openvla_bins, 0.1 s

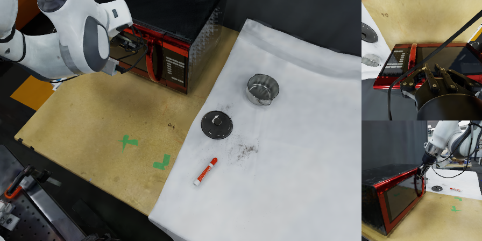R -171 -244 784, 20 -2 98, -89 -43 17, 26. Camera 830, 0 -45 -89

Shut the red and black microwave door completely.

125 133 124 128 129 128 74
